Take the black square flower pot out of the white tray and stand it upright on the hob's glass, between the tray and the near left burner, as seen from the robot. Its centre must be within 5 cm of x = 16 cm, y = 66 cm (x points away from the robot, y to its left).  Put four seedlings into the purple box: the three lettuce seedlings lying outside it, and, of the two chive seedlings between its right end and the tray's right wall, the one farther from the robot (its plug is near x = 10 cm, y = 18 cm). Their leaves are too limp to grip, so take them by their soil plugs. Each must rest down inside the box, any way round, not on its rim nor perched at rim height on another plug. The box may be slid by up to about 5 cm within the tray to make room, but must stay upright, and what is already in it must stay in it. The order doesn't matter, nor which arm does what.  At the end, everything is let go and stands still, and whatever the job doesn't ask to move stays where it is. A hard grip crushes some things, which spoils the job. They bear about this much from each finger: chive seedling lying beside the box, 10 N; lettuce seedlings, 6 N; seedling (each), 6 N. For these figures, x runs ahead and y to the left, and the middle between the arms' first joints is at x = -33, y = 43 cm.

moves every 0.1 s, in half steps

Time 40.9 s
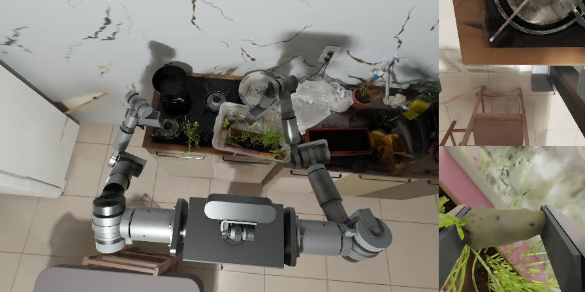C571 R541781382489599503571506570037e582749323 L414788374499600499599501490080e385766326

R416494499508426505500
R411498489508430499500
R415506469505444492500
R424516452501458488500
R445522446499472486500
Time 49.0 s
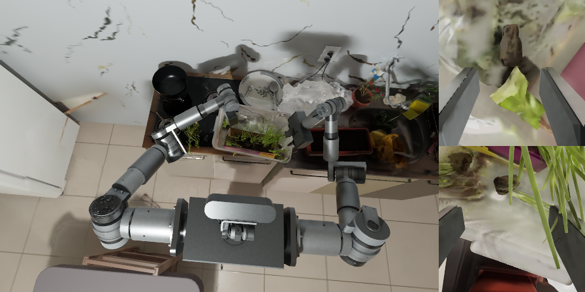C571 R584789359481598497485500599048e627768311 L514797392511599505536500407035e441738345

L520554504493492509500
L512552503496496504500
L508546499
L504538498
L502528498
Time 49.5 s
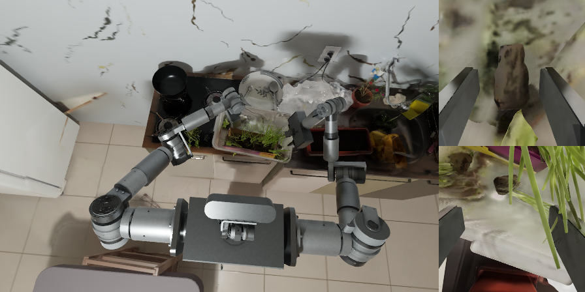C571 R584789359481598497485500599048e627768311 L517808393508600503539500408035e447738342

L502516498
L502510498e511506493
L502506500e511504493
L504502498
hold
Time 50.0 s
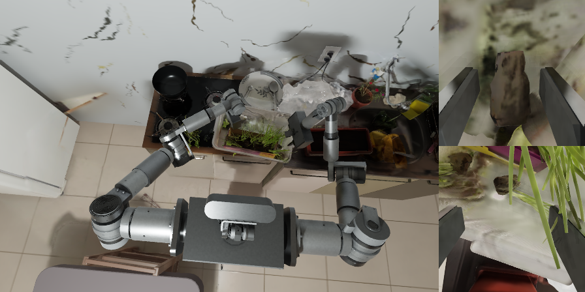C571 R584789359481598497485500599048e627768311 L517811393508600503539500408035e448739341

hold
hold
L500500500500500500484
L500500500498500500484
L500500500498500500495
hold
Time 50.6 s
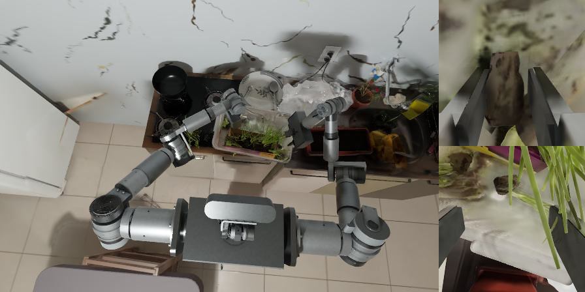C571 R584789359481598497485500599048e627768311 L517811393508600503539499408021e449738341

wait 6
L500492500
L500484500
L498466498
L496450498502498498500
L494434500504494496500
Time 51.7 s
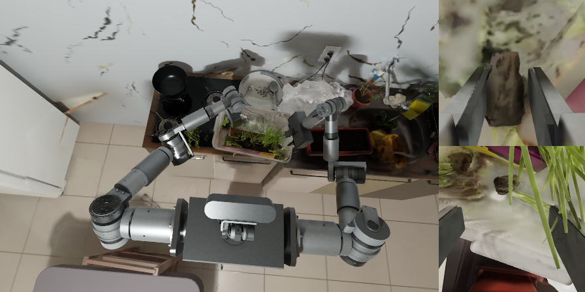C571 R584789359481598497485500599048e627768311 L517803392509600503540499408021e447737342

L494422498504492494500
L493424483502478494500
L493432466498466494500
L497450444494456496500
L498464428492446499500
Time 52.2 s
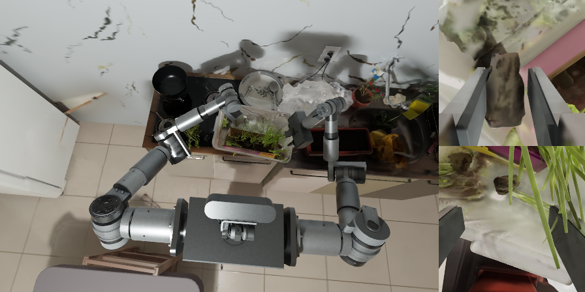C571 R584789359481598497485500599048e627768311 L514785383510599504568496427021e444739343

L508486423492450499500e499524490
L516500420490456499500e505522490
L511510435492466503500
L517518442494474504500
L515514457496482502500
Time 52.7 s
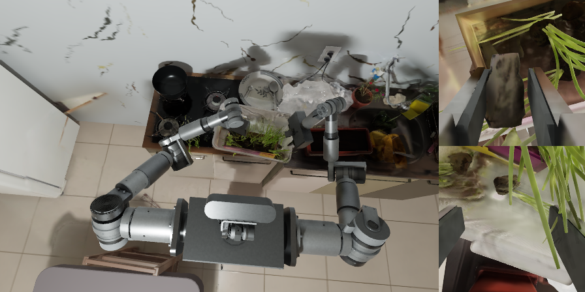C571 R584789359481598497485500599048e627768311 L517786366508600501590493456021e446746339

L512508473496490500500e500500500
L505504488e495492506
hold
hold
hold
L500506500500494498500
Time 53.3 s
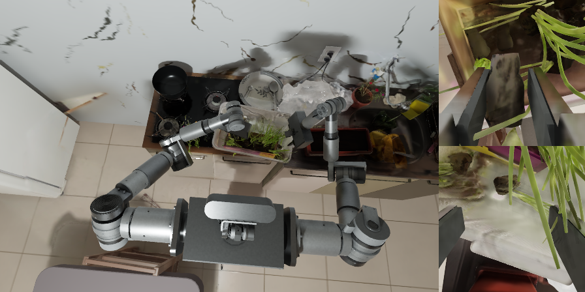C571 R584789359481598497485500599048e627768311 L519787363508600499591493460021e447747339

L500512498500488496500
L502528498500482496500
L506542498500480494500
L506554496498486494500e483530489
L506562496498490498500e483528489
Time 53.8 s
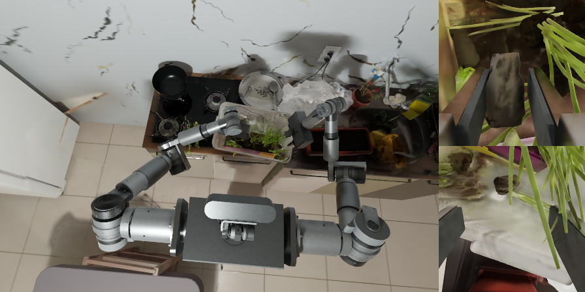C571 R584789359481598497485500599048e627768311 L520796363513599501596488474021e444753336

L502554498
L504546498
L502530498
L500516498
L500506500500500500506
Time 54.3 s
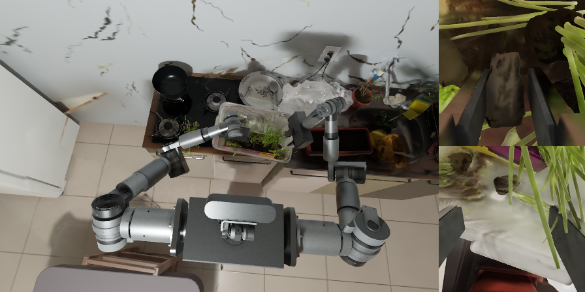C571 R584789359481598497485500599048e627768311 L521804362512599501596488475023e443756334

L500502500500500500506
hold
hold
hold
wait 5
R498508500498504504494 L498490500
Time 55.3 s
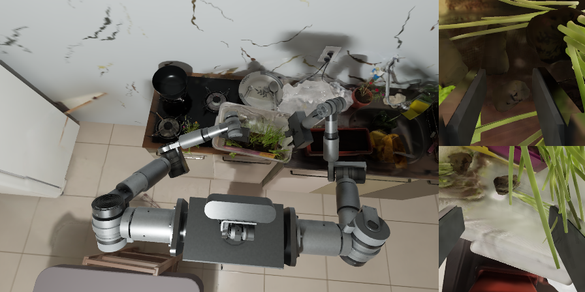C571 R584790359481598497485500599046e627769310 L521804362512599501596488475026e443756334

R498516498496510506494 L498482500
R496532494495518510500 L496458500
R491544493495524516500 L492436501
R489556489495520514500e514536455 L482422503
R485562491495516510500e515532459 L468416505
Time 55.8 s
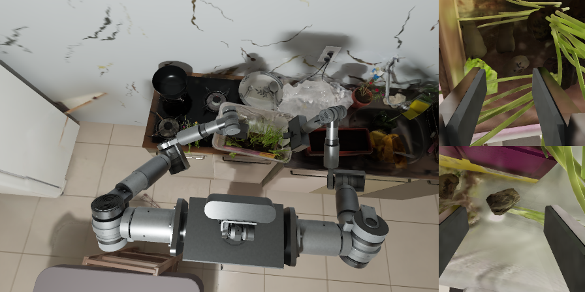C571 R582799359469595499503502600043e628776303 L517790362512599500596489475026e442752338

R489556493496508504500 L445424511500502498500
R487548493 L423434516
R488536497 L401448520500502500540
R492528497 L389458521500504502540e412480529
R494518496 L379466520500504504533e400480528
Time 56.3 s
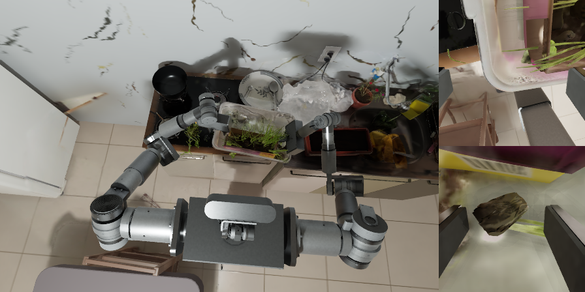C571 R580809358468595499505503600043e628780298 L494775365511599498595489471072e426747343

R496510498 L369470523500502506514
R498504500 L365480521500500506500
L361486517503502508500
L357488516503502508500e378478502
L359488513501500508500e369466497
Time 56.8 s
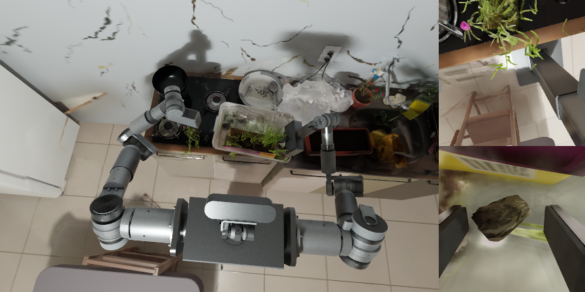C571 R579810358468595498505503600043e628780297 L458771368505600498595495468080e400744345

L367488517503500510500
L385490515503500508500
L422492508e423468488
L450494504500498504500e439464493
L470496504
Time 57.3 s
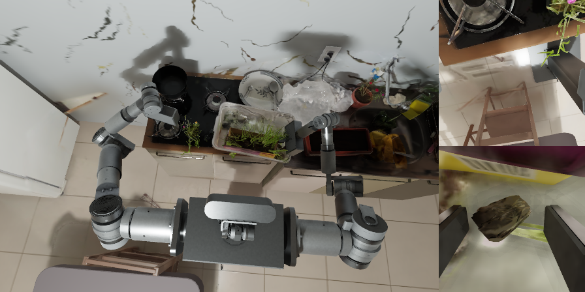C571 R579810358468595498505503600043e628780297 L436768371500600499595500468080e379738343

L492498503
hold
hold
R496502498496498502500
R492502497492498505500
R494500498496500504486
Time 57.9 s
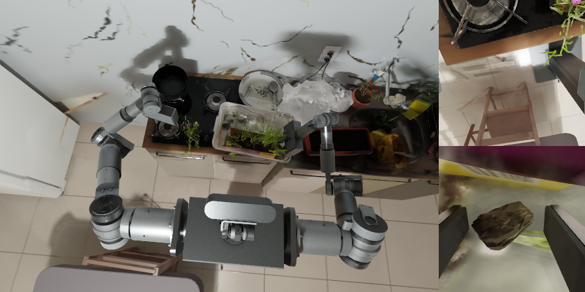C571 R578811358466594496504506600038e627780298 L435768371499600499595500468080e379737343

R498500500500500502486
R500500498500500500495
R500500500
hold
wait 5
R502500500500500500505
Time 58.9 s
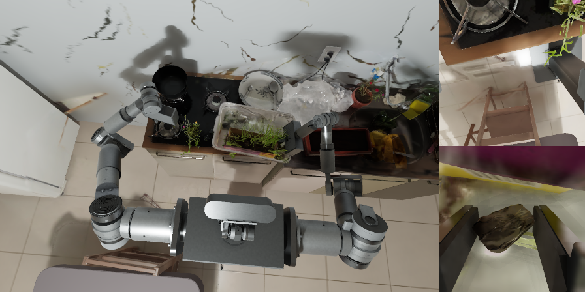C571 R578811357466594495504506600032e627780298 L435768371499600499595500468080e379737343

R500500500500500500505
hold
hold
hold
hold
R500500500500500500493
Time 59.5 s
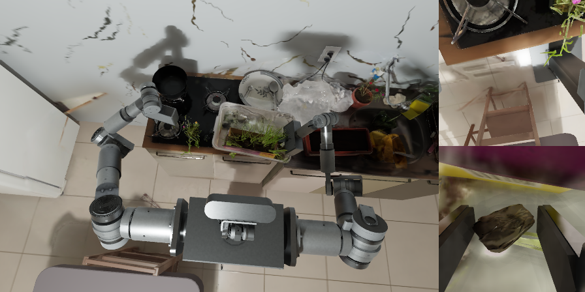C571 R578811357466594495504506600033e627780298 L435768371499600499595500468080e379737343

R500500500500500500493
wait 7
R502494500
R504486500
R508468499
R512452501
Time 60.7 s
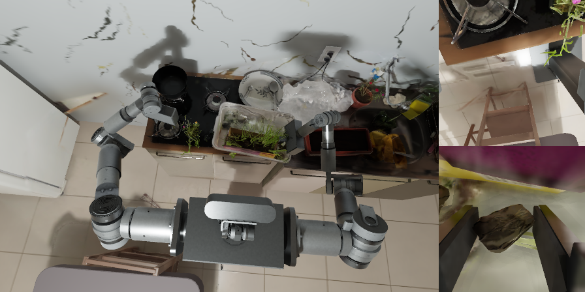C571 R579806357466594495504507600030e627778300 L435768371499600499595500468080e379737343

R512434505502500496500
R513422507504502494500
R494420523505502494500
R479426532507502489500
R454434546509504487500e467442565
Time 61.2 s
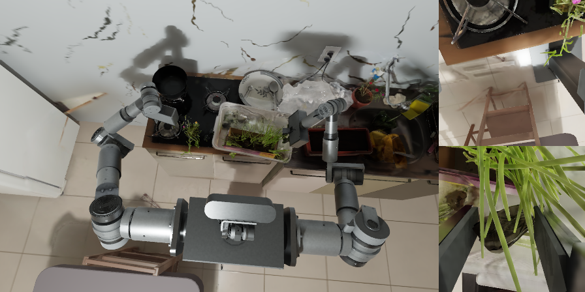C571 R578788362473596499507503600030e623769311 L435768371499600499595500468080e379737343

R434444555509504485500e453438566
R418456557507504487500
R404466554505506492500
R395482545504504494500
R389492539500504496500
